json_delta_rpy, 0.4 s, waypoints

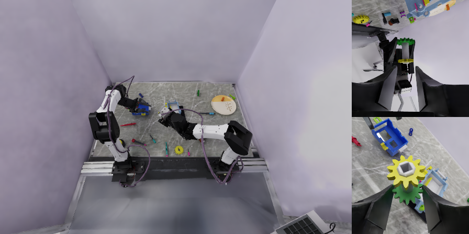R 291 69 176, 74 62 -26, 66 -64 39, 54. L 312 175 222, 2 -80 -60, 91 -24 35, 36. Camera -196 22 937, 53 -3 -85, -2 -100 2

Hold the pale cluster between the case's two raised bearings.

{"right": {"position": {"x": 5.6, "y": 40.5, "z": 25.2}, "rotation": {"roll": 12.8, "pitch": -7.0, "yaw": 5.2}, "grip": 0.15}, "left": {"position": {"x": -6.4, "y": -4.7, "z": 10.8}, "rotation": {"roll": -1.7, "pitch": 0.4, "yaw": 0.0}}}
